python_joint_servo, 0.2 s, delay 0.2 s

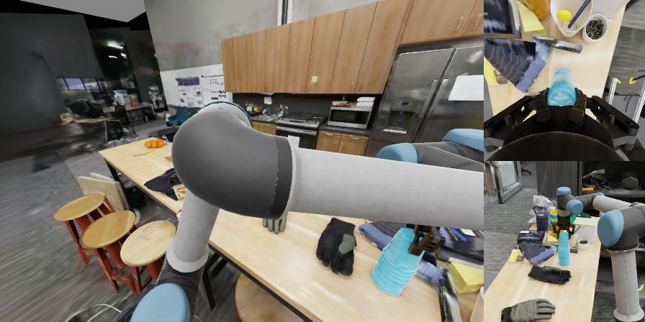R joints -238 -69 80 -101 -90 31, 448 -474 199, 0 0 -100, -100 0 0, 52. Camera -33 -244 607, 76 48 -44, 51 -86 -5
arm.servo_j([-4.162, -1.202, 1.391, -1.758, -1.571, 0.548])
arm.gripper.move(0.052)

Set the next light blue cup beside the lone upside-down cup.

arm.servo_j([-4.159, -1.222, 1.176, -1.519, -1.571, 0.551])
arm.gripper.move(0.012)
